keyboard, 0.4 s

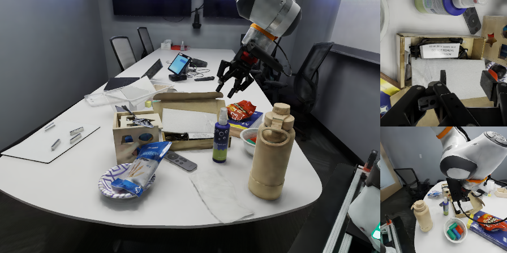R 128 231 773, -48 87 -9, -84 -49 -23, 49. Camera 448, 1 43 90, 100 -2 0

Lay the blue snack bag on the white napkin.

> a42 r8 s41 q1 j2
